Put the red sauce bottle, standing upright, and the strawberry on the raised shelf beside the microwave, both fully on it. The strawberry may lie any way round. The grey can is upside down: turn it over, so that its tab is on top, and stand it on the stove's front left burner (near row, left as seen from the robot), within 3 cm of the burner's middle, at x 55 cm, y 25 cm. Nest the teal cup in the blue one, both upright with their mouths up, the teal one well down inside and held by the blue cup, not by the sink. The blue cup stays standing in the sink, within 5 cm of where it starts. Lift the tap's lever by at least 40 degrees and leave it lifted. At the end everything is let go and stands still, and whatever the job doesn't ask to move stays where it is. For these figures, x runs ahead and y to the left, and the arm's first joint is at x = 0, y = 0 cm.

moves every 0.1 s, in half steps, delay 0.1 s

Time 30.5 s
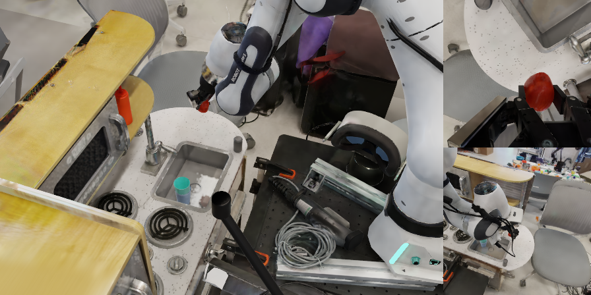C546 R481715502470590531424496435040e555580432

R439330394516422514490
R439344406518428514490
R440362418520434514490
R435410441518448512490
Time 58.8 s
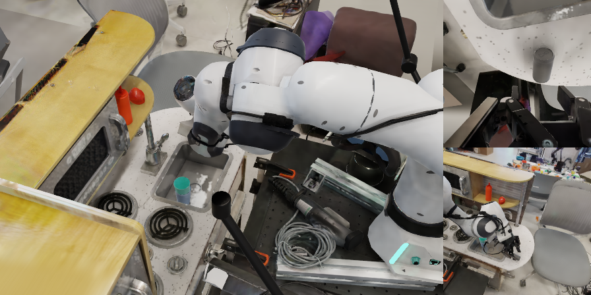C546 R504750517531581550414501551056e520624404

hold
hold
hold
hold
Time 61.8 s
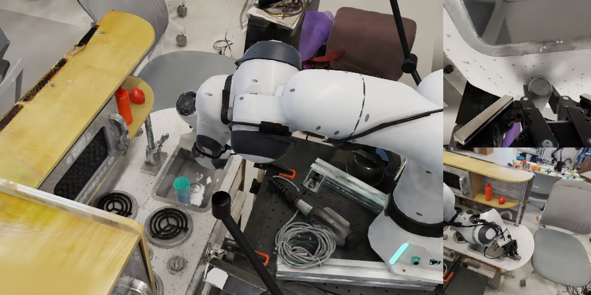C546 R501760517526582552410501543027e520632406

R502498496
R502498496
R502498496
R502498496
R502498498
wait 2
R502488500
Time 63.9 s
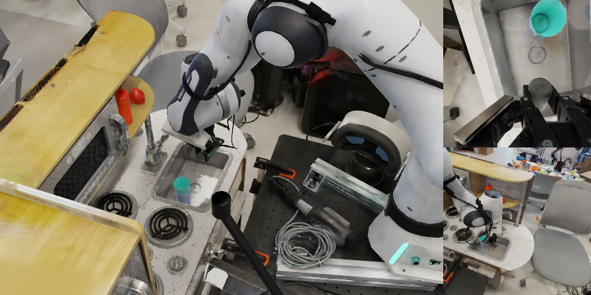C546 R485748475498600494413502549027e535596422

R440460348436504542490
R442464350440504539490
R442470348450502534490
R442474346457502531490
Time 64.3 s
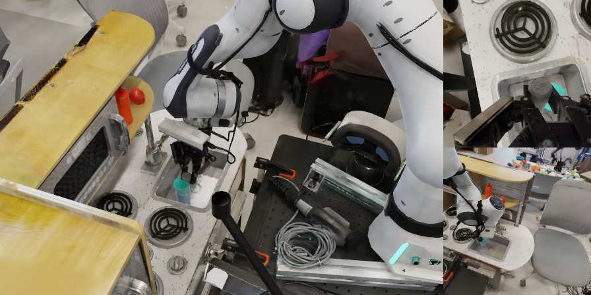C546 R475744451479589461414502551027e543593433

R439484342467502524490
R441494338472502521490
R441500338476502519490
R440502344480504518490
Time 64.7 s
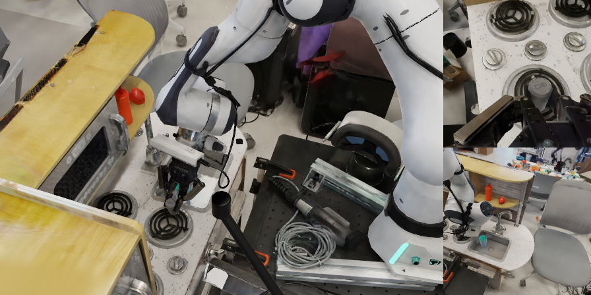C546 R465741420468575442414502551027e544595436

R440504350480504516490
R438504352482506516490
R440512366484506516490
R437518376486506516490
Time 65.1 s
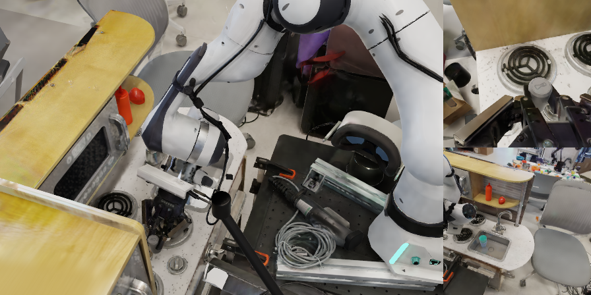C546 R457741392463565433414502550027e540601435

R441532408489506513490
R444544434493508511490
R454552469497508506490
R461554490500508504490
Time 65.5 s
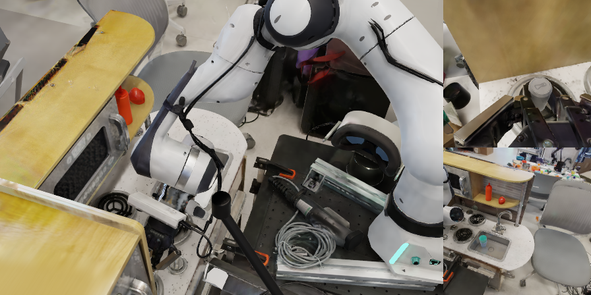C546 R453744377460558429414502550027e537609436

R469542510504506504490
R472530517504506504490
R476516519506506501490
R480510520506504501490
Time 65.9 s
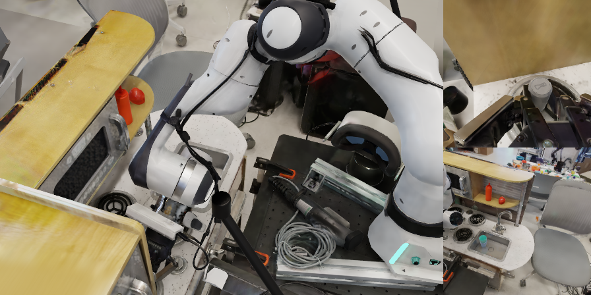C546 R450750375459556428414502551027e535616436

R482506520506504501490
R484508518506504501490
R486508518506504501490
R486508518506504501490
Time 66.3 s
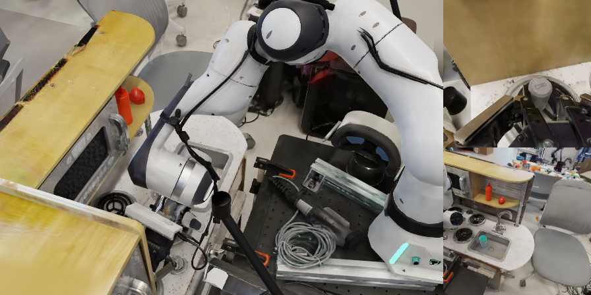C546 R450750375458556429414502552027e535616436

R488506516506504499490
R491506511
R497506506
R500506504
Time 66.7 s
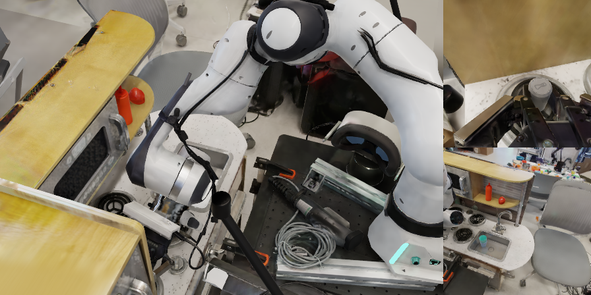C546 R448750377457558430415500553027e535617436

R500506504
R502506504
R502504500500500500529
R502502496500500500529
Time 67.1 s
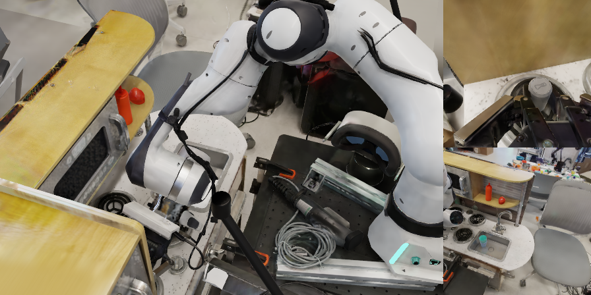C546 R448750377457558431415500553027e535617436

R502502496500500500529
R501498494500500500520
R504484498498500500510
R506474501
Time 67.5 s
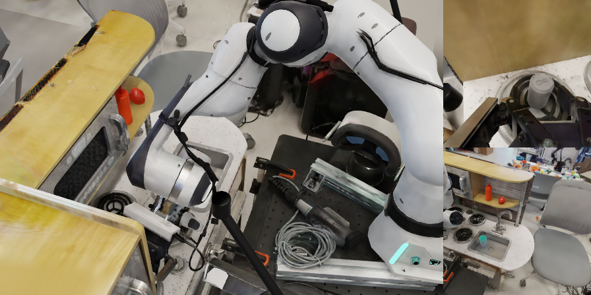C546 R448751377457559432415500553056e535617436

R518450512
R529428523
R542406533
R555392538
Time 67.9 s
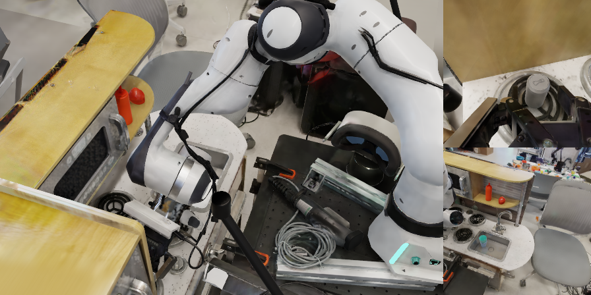C546 R448748380456559432416500554056e537614437

R556400530
R554414518
R547436505496494498500
R540454493496494496500
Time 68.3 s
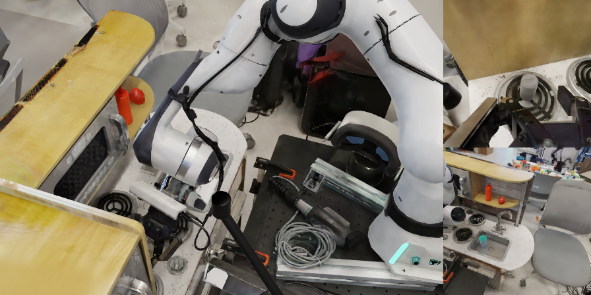C546 R451740385455559433416498555056e541607439

R531464488496496496500
R527468489494496497500
R523470491494498497500
R521470491494498497500
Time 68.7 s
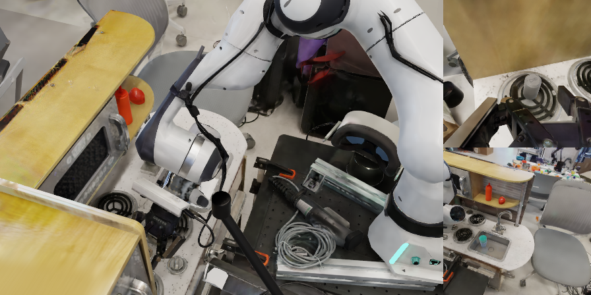C546 R453738385456559433416498554056e542604439

R520472496
R514478500
R508486503
R504496502
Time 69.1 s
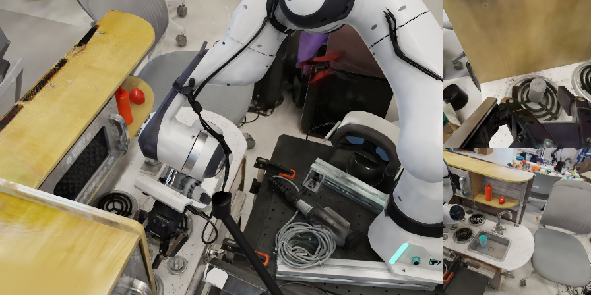C546 R455735384457558431415500553056e543601439

hold
R500506498
R498506500
R496506500
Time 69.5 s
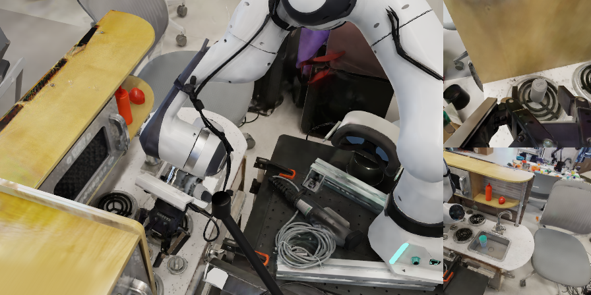C546 R456734384457558431415501553056e544600439

R496506500
R496506500
R496506500
R496506500
R494506499
R494504499
R494504499
R494504499
R496504498
R498502498
hold
